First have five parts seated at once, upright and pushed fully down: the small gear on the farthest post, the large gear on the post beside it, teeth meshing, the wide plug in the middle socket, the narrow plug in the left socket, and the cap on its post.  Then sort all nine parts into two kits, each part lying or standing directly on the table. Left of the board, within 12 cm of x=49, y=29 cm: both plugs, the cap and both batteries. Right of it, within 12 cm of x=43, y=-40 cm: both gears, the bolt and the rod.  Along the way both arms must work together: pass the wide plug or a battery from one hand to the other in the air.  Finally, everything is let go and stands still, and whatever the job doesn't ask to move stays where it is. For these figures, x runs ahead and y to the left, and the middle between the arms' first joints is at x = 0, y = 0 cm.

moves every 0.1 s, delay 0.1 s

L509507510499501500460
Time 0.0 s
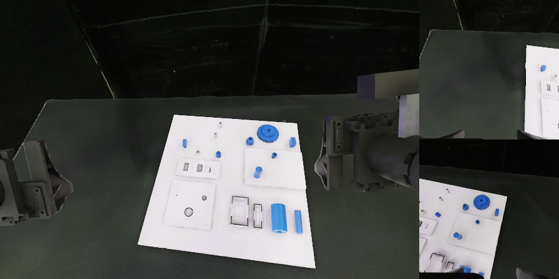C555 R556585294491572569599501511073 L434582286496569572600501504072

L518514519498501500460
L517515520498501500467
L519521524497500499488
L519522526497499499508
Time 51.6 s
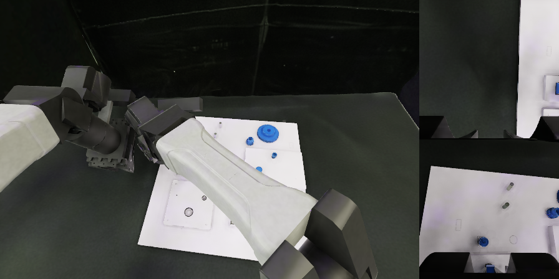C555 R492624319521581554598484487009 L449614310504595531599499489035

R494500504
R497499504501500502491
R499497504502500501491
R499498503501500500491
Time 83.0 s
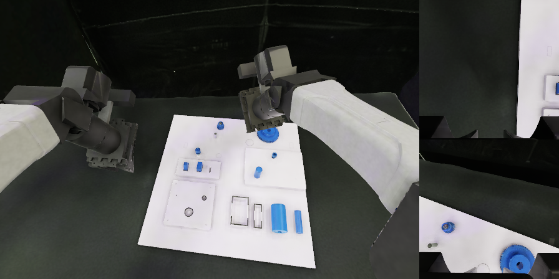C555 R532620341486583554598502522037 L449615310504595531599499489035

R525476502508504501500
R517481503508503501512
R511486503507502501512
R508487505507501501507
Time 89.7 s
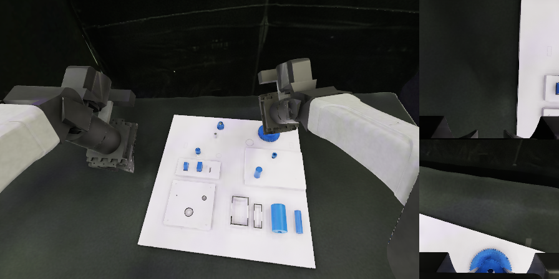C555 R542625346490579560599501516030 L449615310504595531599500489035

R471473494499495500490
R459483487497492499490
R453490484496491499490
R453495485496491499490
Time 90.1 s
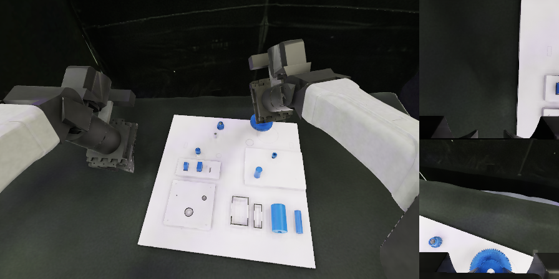C555 R533615348485577562598501522030 L449615310504595531599500489035

R469502488495494499490
R472506490495495498490
R470509489494494498490
R465508489494494498490
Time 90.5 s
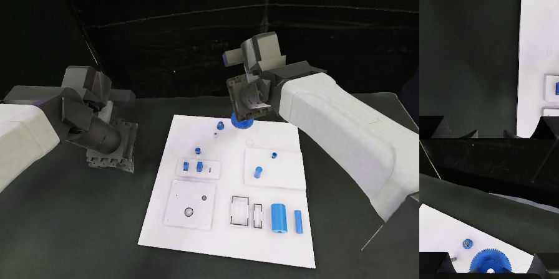C555 R521611347480576562595501530030 L449615310504595531599500489035

R461507488495493498490
R465507487495493498490
R475509488495495498490
R485514490495497498490
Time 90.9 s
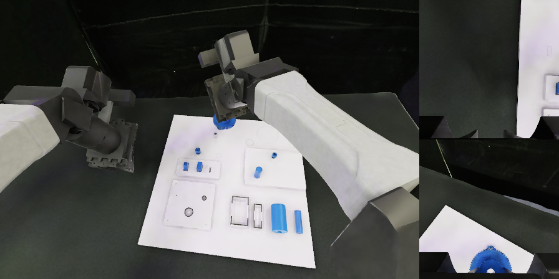C555 R508610346475576560592501538030 L449615310504595531599500489035

R491518491495498498490
R492520492495499498490
R493518492495499498490
R493518493496499498490
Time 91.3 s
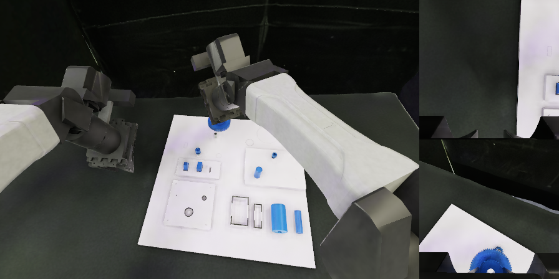C555 R505613346474577558592501540030 L449615310504595531599500489035

R495516494497499499490
R496515495
R497517495
R497519495
R497519495
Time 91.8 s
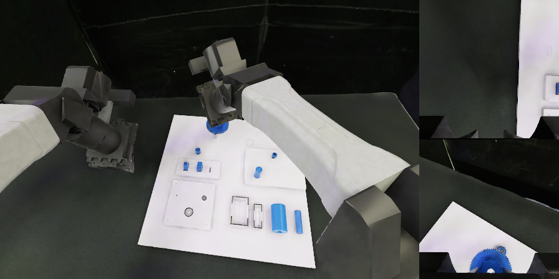C555 R504614345474578557591501541030 L449615310504595531599500489035

R497517495
R496514496
R497514496
R497514496
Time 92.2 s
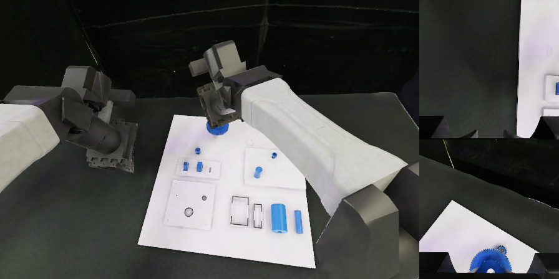C555 R504616345474578557591501541030 L449615310504595531599500489035

R497513496
R497508497
R498505499
R500502500
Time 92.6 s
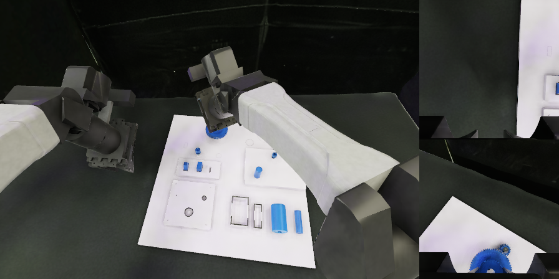C555 R504618344474579555591501541030 L449615310504595531599500489035

hold
hold
hold
R501501499499502501490
R500503499498504502490
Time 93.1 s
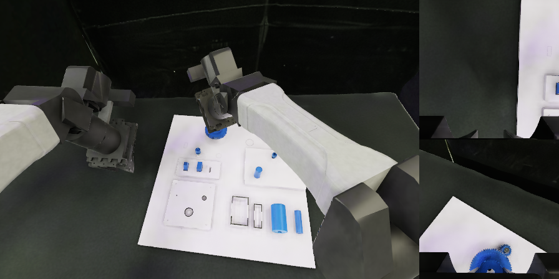C555 R503619344474579555591501541030 L449615310504595531599500489035

R500504499498503501490
R500504499
R501505500
R501505500499501500490
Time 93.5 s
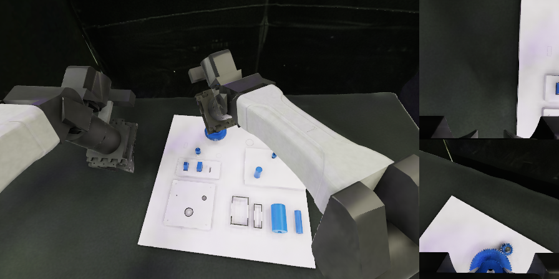C555 R503620344474580555592503539030 L449615310504595531599500489035

R501505500
R501507500498500499490
R501507500
R501507500
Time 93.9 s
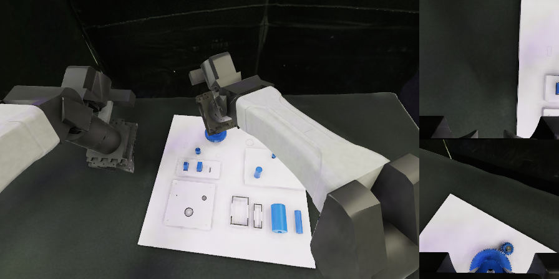C555 R503622343475580554592503538030 L449615310504595531599500489035

R502504499
R502501499
R502500498
R502500499
R502500499
R502500498
R501500498
R501500498
R501500498
R501500499
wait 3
R501502499
R501505499
R501507498
R501509498
R501512498
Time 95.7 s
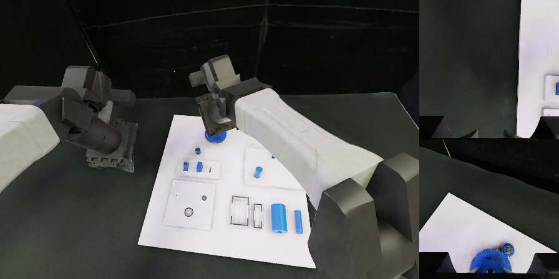C555 R503623344475580554592503538030 L449615310504595531599500489035

R501513499
R501511499
R500509498
R500508498
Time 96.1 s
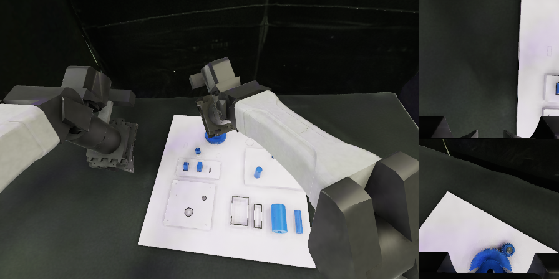C555 R503625344475580554592503538030 L449615310504595531599500489035

R500508498
R501508499
R501508499
R501507499
R501505498
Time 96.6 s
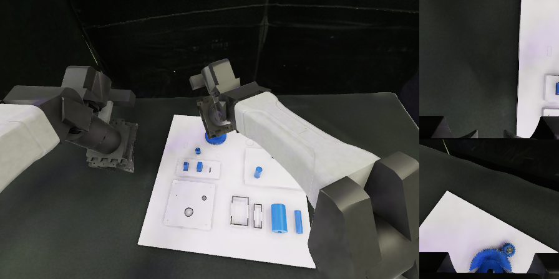C555 R503626344475580554592503538030 L449615310504595531599500489035

R500504498
R501502499
R501502499
R501502499
R500502498
R500502498
R501502499
R501502499
R501502499
R500501498
R500502499
R500501499
R501500499
R501500499499500499520
R500500499499500499520
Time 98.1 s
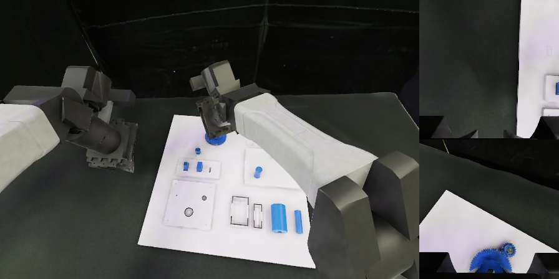C555 R503626344475580554592503538030 L449615310504595531599500489035

R500500499499500500520
R500497501
R501497501
R500497501
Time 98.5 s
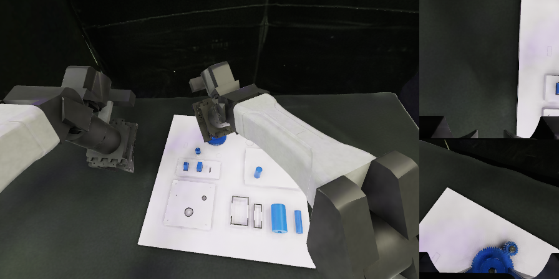C555 R503627343474581553592504539050 L449615310504595531599500489035

R501497501
R501489501
R501480501
R500473501
R499465504
R499457507504501501500
R500453506504501501500
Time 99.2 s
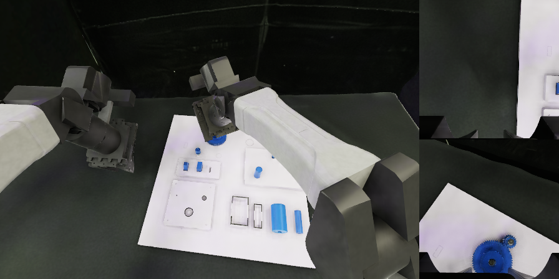C555 R504624341476584549592504539050 L449615310504595531599500489035

R510458502502503501500
R520467496499504499500
R533478489496506498500
R541476488495507498500
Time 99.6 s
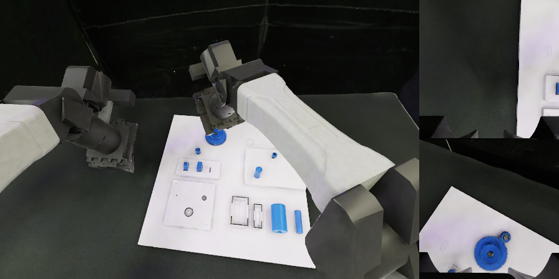C555 R506618339478586546593504538050 L449615310504595531599500489035

R541473490497507498500
R541469487498507498500
R539465485498506499500
R538464485499506499500
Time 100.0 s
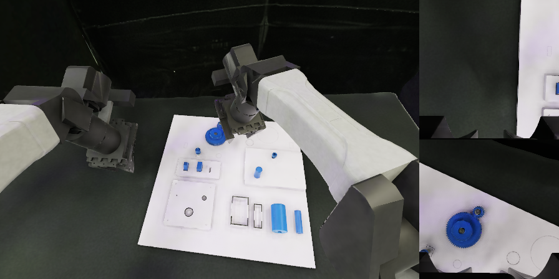C555 R520621333486593534595503530050 L449615310504595531599500489035

R539465487499506499500
R538468487499505498500
R531470490500504499500
R525473491502503499479
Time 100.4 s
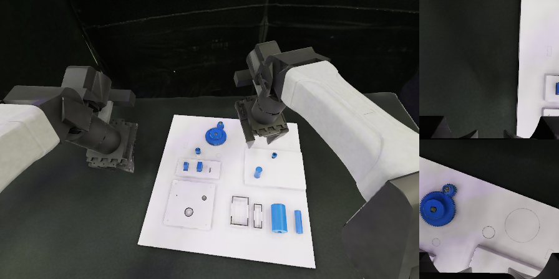C555 R533619327491596525597503522050 L449615310504595531599500489035

R521474494503502499479
R517473497505501499491
R514475502507501500508
R511478504508500500500
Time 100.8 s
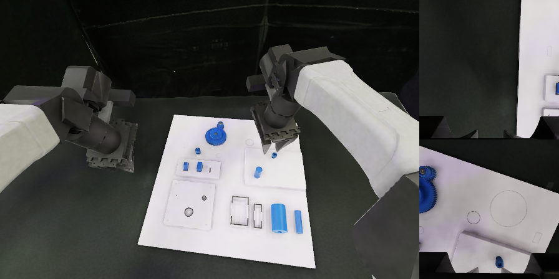C555 R539620323494598518598502519030 L449615310504595531599500489035

R509479505508500500500
R505477509510500501500
R504477511511500501500
R503479512511500501500
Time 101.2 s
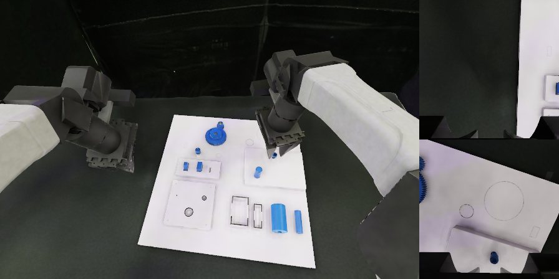C555 R541622320495599514598502518028 L449615310504595531599500489035

R502478514512500501500
R502477517513500501500
R501478519514500502500
R501477520515500502500
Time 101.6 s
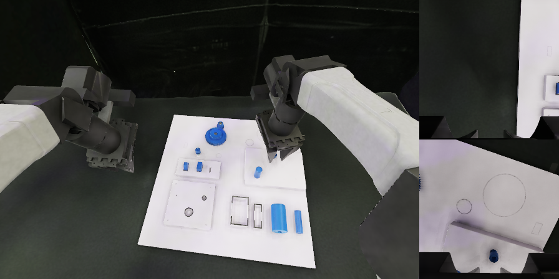C555 R542624318496599512598502518028 L449615310504595531599500489035

R501476520515500502500
R500472522515500502500
R499470523516500502500
R499470523516500502500
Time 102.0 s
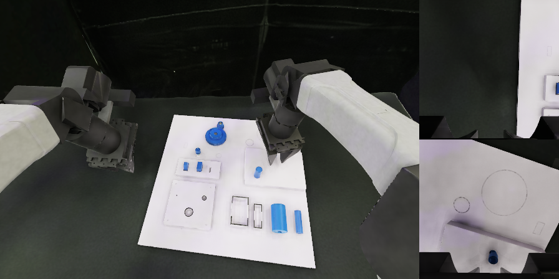C555 R542625318496599511598502518028 L449615310504595531599500489035

R499470523516500502500
R499472521515500502500
R500479516511500501500
R500490510506499501500
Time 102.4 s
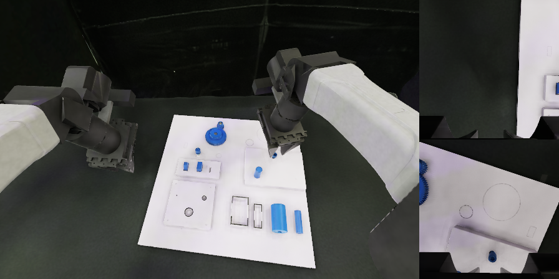C555 R542619322494598521598502518028 L449615310504595531599500489035

R500500504
R501504501
R500504500
R500504499
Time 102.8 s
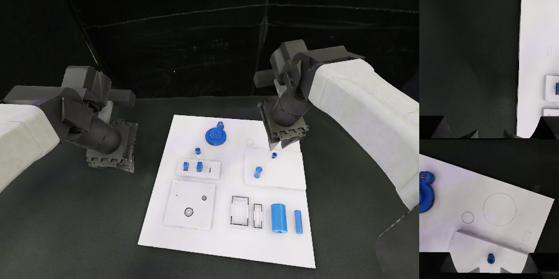C555 R542617324493597525598502519028 L449615310504595531599500489035

R500504499
R500503499
R500504499
R500503499
R500503499
R500503499
R500503499
R500510500
R501516500
R501517500
R501519500
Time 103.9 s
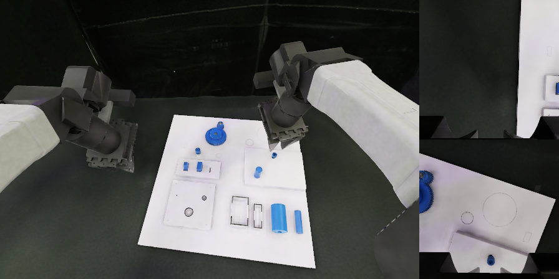C555 R542618324493597525598502519028 L449615310504595531599500489035

R501520499
R500518499
R500518499
R500517499
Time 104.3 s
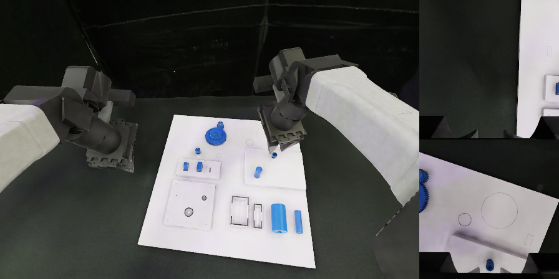C555 R542621324493597525598502519028 L449615310504595531599500489035

R500517498
R500517498
R500515498
R500512498
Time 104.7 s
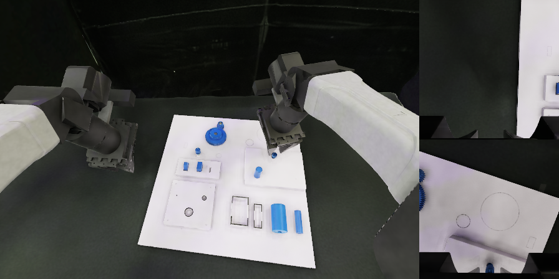C555 R542624324493597525598502519028 L449615310504595531599500489035

R501511498
R501510497
R501510496
R501510496
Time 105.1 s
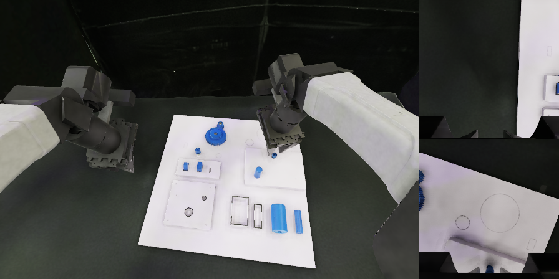C555 R542624325493597525598502519028 L449615310504595531599500489035

R500507497
R500503499
hold
hold
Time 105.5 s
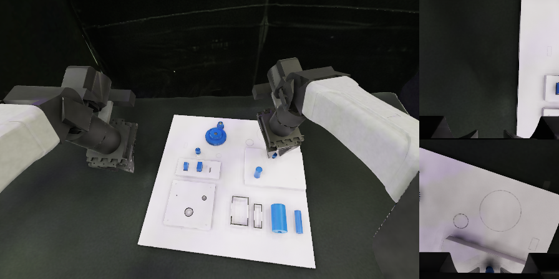C555 R542626324494597524598502519028 L449615310504595531599500489035

hold
hold
hold
R500500500500501500471
R500500500500501500471
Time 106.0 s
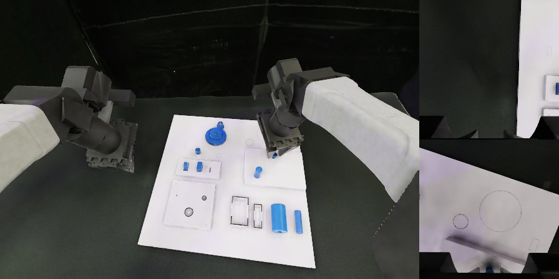C555 R542626324494597524598502519022 L449615310504595531599500489035

R500500500500501500485
R500500500500501500491
R500500500500501500491
R500500500500501500491
R500493500 L508500504501501500495
R500487500 L517501507502503499495
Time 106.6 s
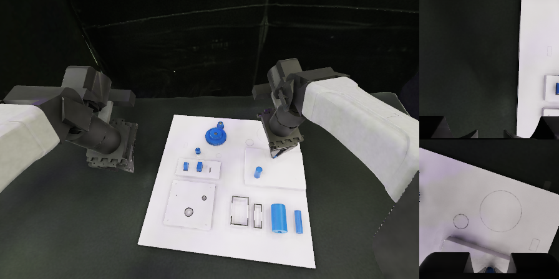C555 R542626324493597524598502519009 L449615310504595531599500489034

R500480499 L529502513503505499500
R500473499 L539502519505507498500
R504463498 L545503524507508498500
R508457496500502499491 L545504525507508498500
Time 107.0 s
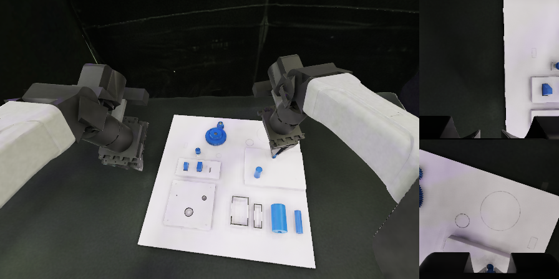C555 R542624324493597524598502519009 L457614311506594532599499483029

R508464495 L531504521506505498500
R519470488499505499491 L532503522507505498500
R529475482498508499491 L534503523507505498500
R526476483499507499491 L528502521506504498500
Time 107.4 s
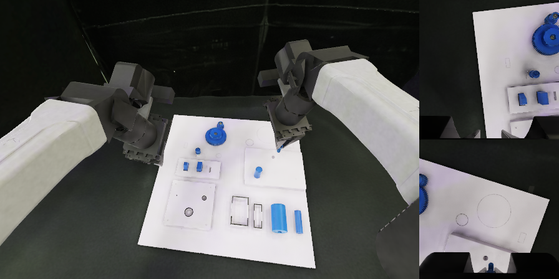C555 R545618324494597525599502517009 L468615315510593535597499475029

R531476481500509499491 L528503520506504498500
R534477480502509500491 L525503516505503498500
R537479479502510500491 L524503518505503498500
R541480484504512500491 L524503518505503498500
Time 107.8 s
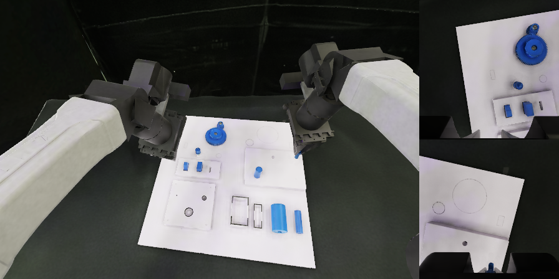C555 R555617318497598520600502507009 L475616318513592538595499470029

R542480489506512499491 L524503516505503498500
R540481490507512499491 L522503515505503498500
R538487491507511499491 L521503514505503498500
R535491493507510499491 L520503515504503498500
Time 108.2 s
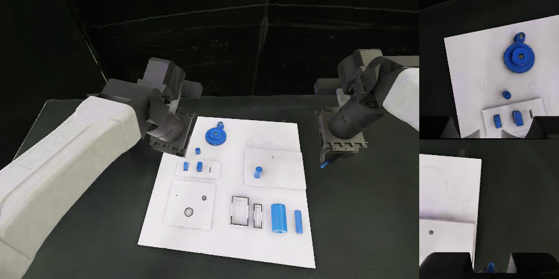C555 R570617312499598519600502494009 L481616321515590540594499466029

R527493496507508499491 L517503514504502498500
R518497500507505499491 L516503513504502499500
R511498503507503498491 L514504510503502499500
R508497505507502498491 L514503510503502499500
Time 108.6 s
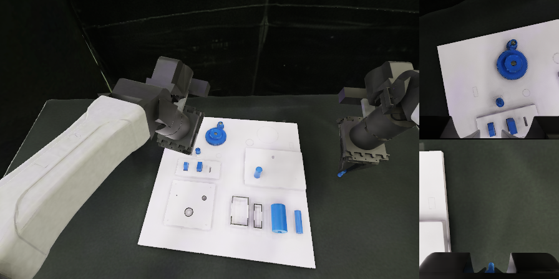C555 R579621308501598519599502484009 L485616323517589542593499464029

R506495506507501498491 L513503510503502499500
R504494507507501498491 L512504510503502499500
R504494506507501498491 L511504510503501499500
R504491506506501498491 L510504509503501499500
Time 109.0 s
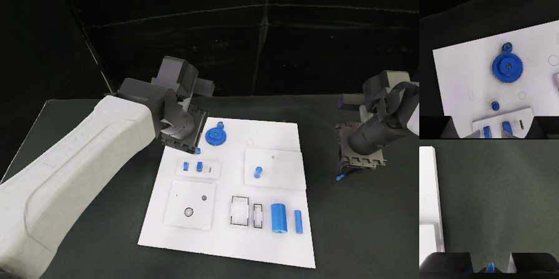C555 R580625308501598520599502484009 L487616323517589542593499463029

R504491506506500498491 L510505509
R504491507506500498491 L510505509
R503492505505500499491 L509506509
R502492504505501499491 L509507508
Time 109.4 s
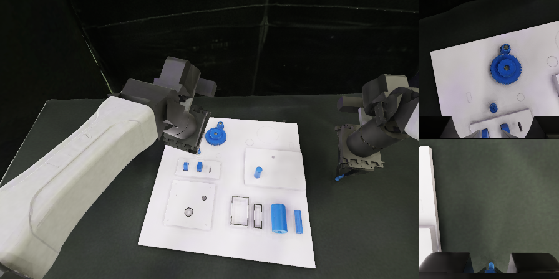C555 R580627308502598521599502483009 L488617324518589543593499462029

R502493504505500499491 L508507508
R501492504504500499491 L508506508
R502489505504500499491 L507506507
R502488505505500499491 L506507506
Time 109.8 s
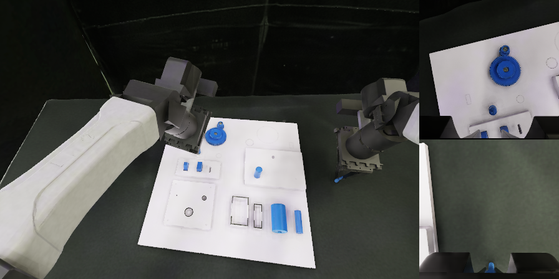C555 R580628308502598521599502483009 L488617324518588543593499462029

R502488505504500499491 L506506506
R501488505504500499491 L506507506
R501487504504500499491 L505506505
R501488504504500499491 L504502504
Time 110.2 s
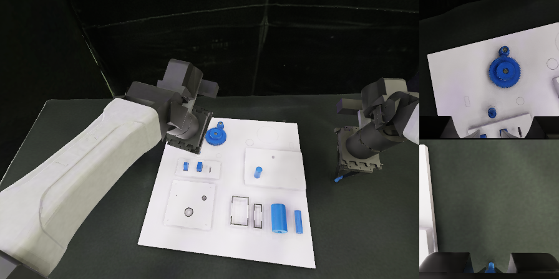C555 R580628308502598522599502483009 L489619325518588543592499462029

R501488504504500499491 L502498503
R501490503503500499491 L501495503
R501494502 L500496502
L500497501
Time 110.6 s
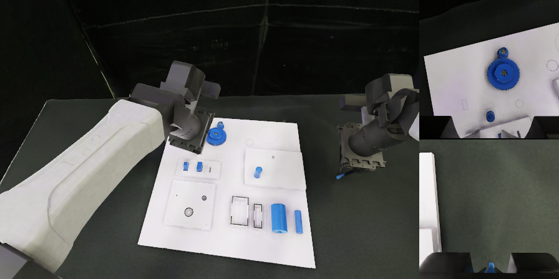C555 R580625309502597525599502483009 L490619326519588544592499461029

hold
hold
hold
L499501498
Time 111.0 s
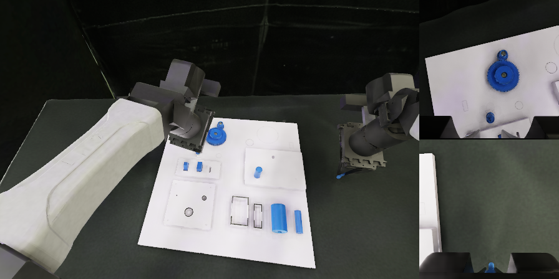C555 R581625309503597525599502483009 L490619326519587545592499462029

L499500498
L499501498
L499500498
L499500498
L499500498
R499503501 L501506502
R499506501 L502511506
R499508501 L503513508
R499509501 L503515509
R499511500 L503514508
R499511499 L503511507
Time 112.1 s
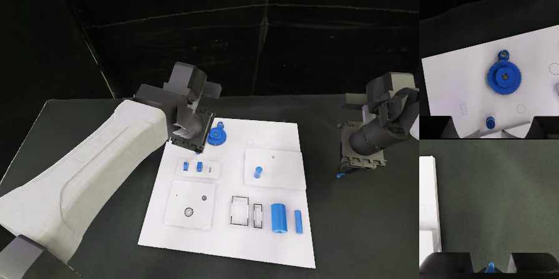C555 R581625310503597526599501483009 L491622327519588544592499462029

R498513498 L503508508
R498515497 L503508508
R498515496 L503509508
R498515495497500501491 L503511507
